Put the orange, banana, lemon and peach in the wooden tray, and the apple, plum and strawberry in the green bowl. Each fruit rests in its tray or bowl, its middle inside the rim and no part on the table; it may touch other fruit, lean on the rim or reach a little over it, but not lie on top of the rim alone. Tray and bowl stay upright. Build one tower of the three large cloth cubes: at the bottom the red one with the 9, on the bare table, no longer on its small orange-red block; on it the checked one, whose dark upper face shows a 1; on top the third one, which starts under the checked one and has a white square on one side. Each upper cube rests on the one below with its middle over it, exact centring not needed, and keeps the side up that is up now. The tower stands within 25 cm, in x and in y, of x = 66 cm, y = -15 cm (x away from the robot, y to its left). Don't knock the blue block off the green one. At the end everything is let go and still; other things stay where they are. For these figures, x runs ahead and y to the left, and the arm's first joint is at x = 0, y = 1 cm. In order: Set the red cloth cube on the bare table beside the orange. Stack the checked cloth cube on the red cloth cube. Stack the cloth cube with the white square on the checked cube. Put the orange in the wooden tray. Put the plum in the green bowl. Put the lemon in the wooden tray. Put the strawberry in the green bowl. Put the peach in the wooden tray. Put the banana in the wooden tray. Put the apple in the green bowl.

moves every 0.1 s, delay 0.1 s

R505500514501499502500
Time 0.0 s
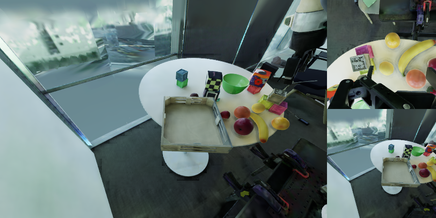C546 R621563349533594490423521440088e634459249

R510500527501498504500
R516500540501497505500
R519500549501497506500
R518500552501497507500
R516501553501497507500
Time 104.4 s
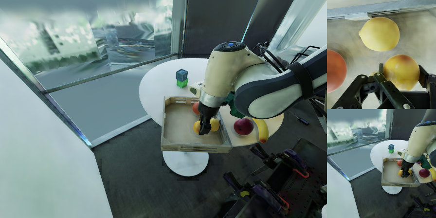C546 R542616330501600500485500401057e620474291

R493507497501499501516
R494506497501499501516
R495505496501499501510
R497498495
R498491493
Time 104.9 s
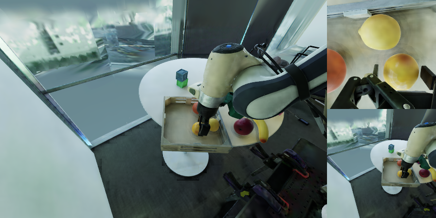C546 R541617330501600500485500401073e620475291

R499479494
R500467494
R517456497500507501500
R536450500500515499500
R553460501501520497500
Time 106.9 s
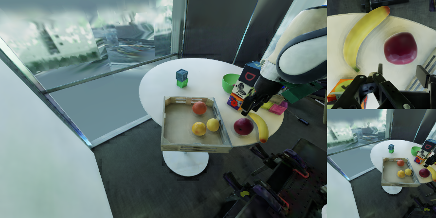C546 R596598339500600498407499462060e620460252

R548506503502525499500
R545507502503523499500
R537506501503518499500
R532508500502515499500
R526508499502513499500
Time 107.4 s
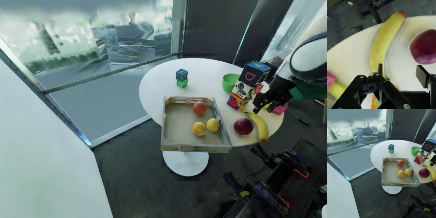C546 R610600342499600499401499489060e622460253

R523509499501511499500
R520509499501509499500
R516511498501508499500
R513512498501507499500
R510513498501506499500
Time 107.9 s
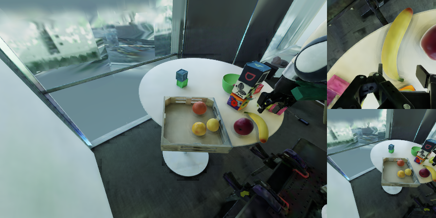C546 R616602342500600499400500501060e623460255

R509514498501506499500
R509514498501505500500
R507512497501504500500
R505509496
R504506496
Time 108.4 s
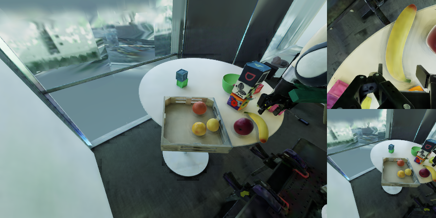C546 R618605343500600499400500507060e625460258

R503505496
R503504496
R503504496
R503504496
R502503497
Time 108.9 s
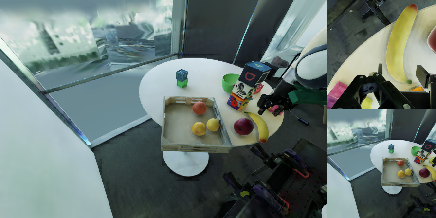C546 R618606342500600500400500508060e626460258

R502501499
hold
hold
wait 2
R499510504500499500500
R499520507500498500500
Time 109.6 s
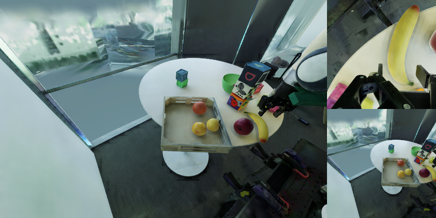C546 R619606342501600501400501507060e627461260

R497532506
R495540504498499503500
R493540503498500504500
R494537503498501505500
R495528505498501504500
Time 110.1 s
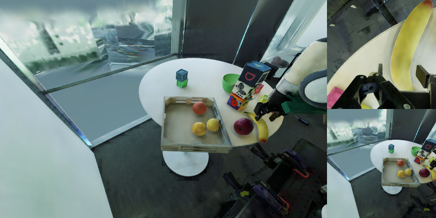C546 R620617342503600502400503505060e636463270

R495520505498501503500
R496511505
R497506505
R499504505500500500460
R500503504500500499460
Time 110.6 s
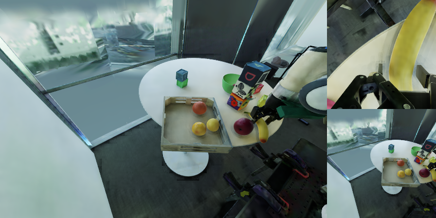C546 R618622342500600500400500505058e641466277

R500502503499500499460
R500501503499500500462
R500499502499500500471
R501498500499501500475
R501494498499501500476
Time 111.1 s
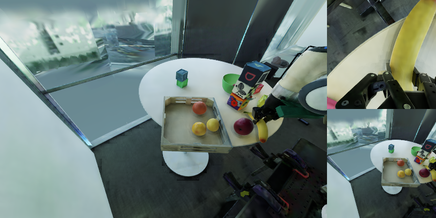C546 R618622343500600501400500505035e640466277

R501489497499501500476
R501475497
R504462496
R508451494499498497490
R512446491499498495490
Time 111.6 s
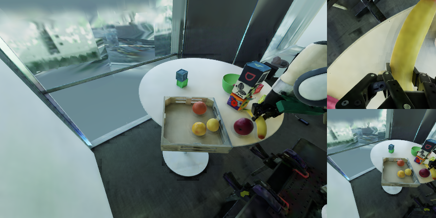C546 R615615345495600500400495507035e635464270

R513435489500498494490
R512425489500498495490
R508415490500498496490
R504409492501498497490
R502408492
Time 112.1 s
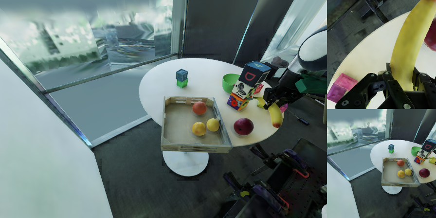C546 R618590344500600499400500507035e619461247

R500410492e477512433
R496412491e486512445
R491414492
R479435493
R468454494
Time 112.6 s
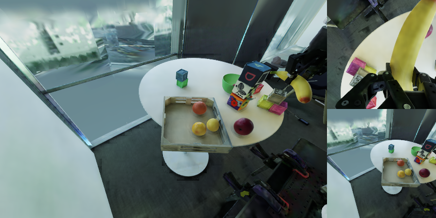C546 R617558344501600502400501507035e611464227

R459471494
R452485495
R448492496
R447497497497500502490
R445499497497500502490
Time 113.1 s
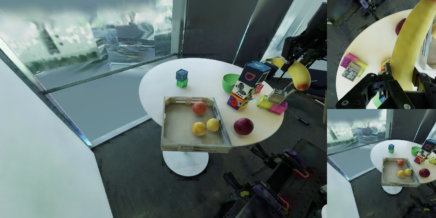C546 R602551344503600503400503505035e610465224

R445500498497500503490
R447500499497500504490e505495516
R459500498496500504490e506495515
R464500499496500504490
R469501500496500503490
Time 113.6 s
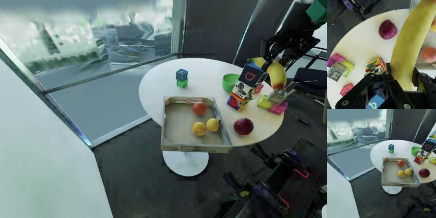C546 R586551344503600503400502506035e611464226

R472501500497500502490
R474500499497499502490
R478500499497499502490
R481500499
R484500499
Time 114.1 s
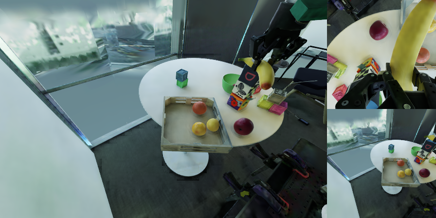C546 R579551344501600502400501506035e611463229

R484500499
R485500499
R486500499
R489500499
R492500499
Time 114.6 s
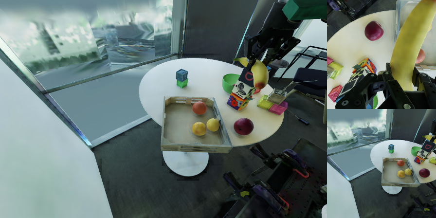C546 R575551344500600501400500506035e611463230

R495500499
R496500499
R496500499
R497500499
hold
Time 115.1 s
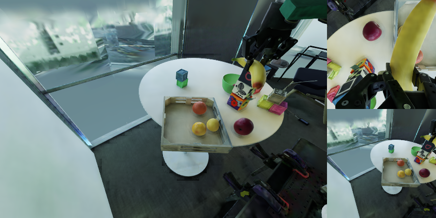C546 R574551344500600501400500505035e612463231

hold
hold
hold
hold
hold
